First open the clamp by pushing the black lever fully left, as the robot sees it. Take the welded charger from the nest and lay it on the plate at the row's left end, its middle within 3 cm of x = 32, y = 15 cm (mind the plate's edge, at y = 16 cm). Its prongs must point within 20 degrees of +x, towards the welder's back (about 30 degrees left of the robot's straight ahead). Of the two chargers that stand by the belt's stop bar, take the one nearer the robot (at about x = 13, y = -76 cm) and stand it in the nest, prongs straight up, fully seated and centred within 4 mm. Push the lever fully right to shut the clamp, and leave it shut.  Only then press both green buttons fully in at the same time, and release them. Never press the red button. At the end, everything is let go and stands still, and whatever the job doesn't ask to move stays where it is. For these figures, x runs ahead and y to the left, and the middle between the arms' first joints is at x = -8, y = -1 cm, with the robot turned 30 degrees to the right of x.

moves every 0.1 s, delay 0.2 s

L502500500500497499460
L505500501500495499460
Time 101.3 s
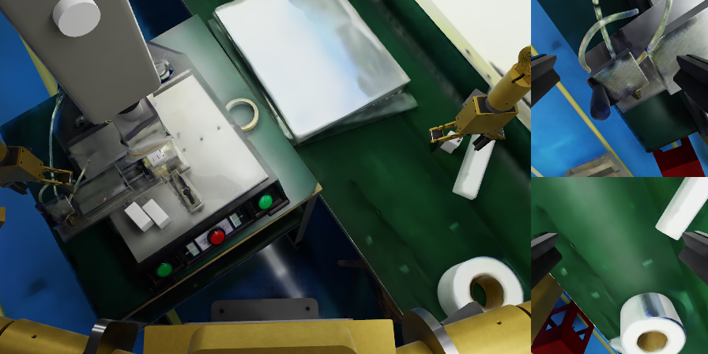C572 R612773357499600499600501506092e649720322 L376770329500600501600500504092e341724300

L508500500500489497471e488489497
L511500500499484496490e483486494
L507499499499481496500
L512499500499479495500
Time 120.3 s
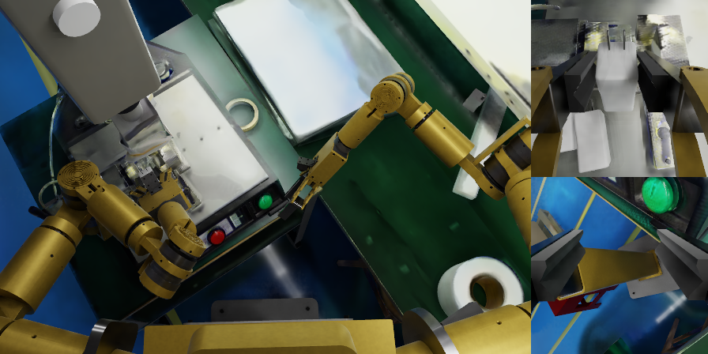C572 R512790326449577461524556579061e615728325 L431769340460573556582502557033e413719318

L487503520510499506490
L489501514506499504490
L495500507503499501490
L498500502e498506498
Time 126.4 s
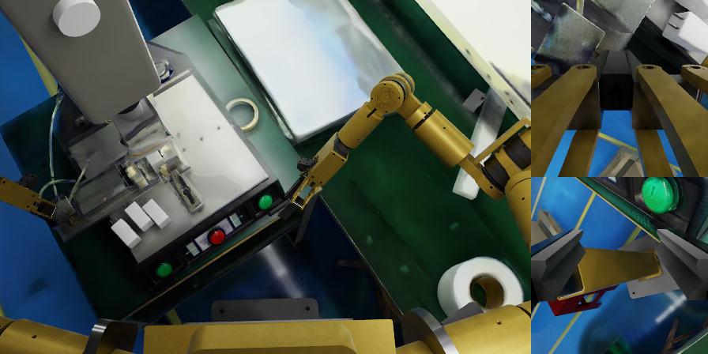C572 R512790326449577461524556579061e615728325 L379771311528596495587472460000e321719276

L468499497501504498500
L479496514503502499500
L484494523502499501500
L497495521
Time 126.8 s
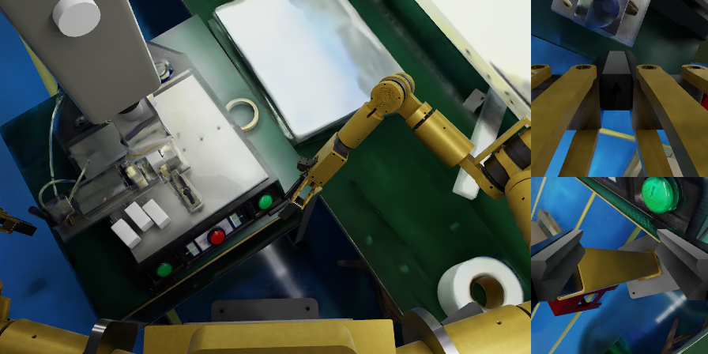C572 R512790326449577461524556579061e615728325 L366770308533594495581469450000e315716262

L509497517
L511499511
L509499508
L507499505
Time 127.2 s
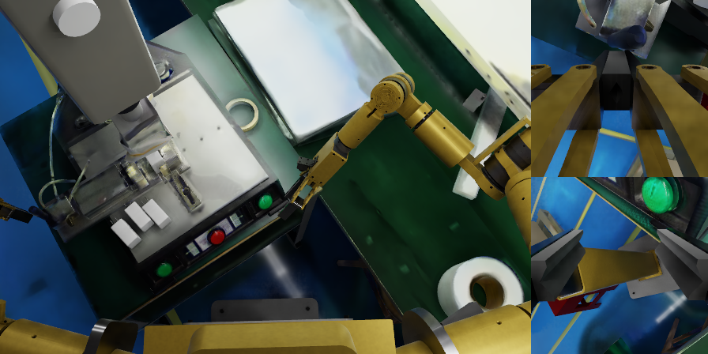C572 R512790326449577461524556579061e615728325 L366769314531595496582471450000e315715266

L506499504
L503499503
L502500502
L502500501
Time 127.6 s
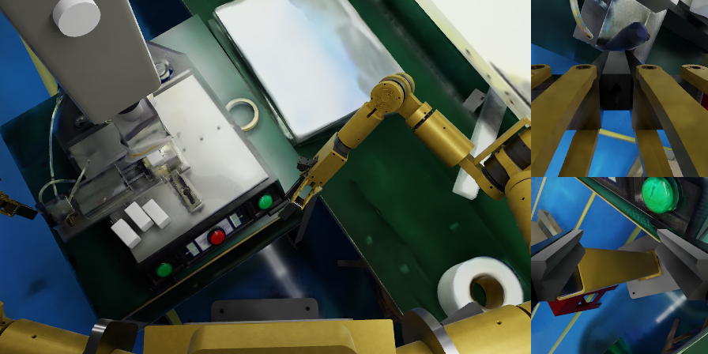C572 R512790326449577461524556579061e615728325 L367769316531595495582471450000e316716269

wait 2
L501500502
L501500501
L502500501
L502500501
L502500501
L501500501
hold
L502500502
R500500501500500500460 L499500500
R500500500500500500460 L497500497
R500500500500500500460 L497501494
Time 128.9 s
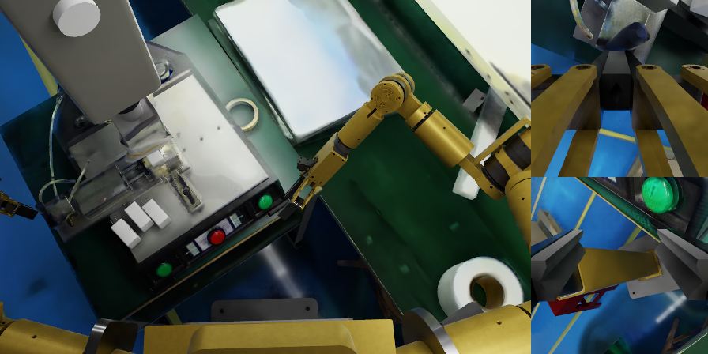C572 R512790326449577461524556579050e615728325 L367769316531595495581471450000e316716268

R500500500500500500470 L496502491
R500500500500500500486 L505504485498501500500
L514506480496501499500
L523507484496500501500
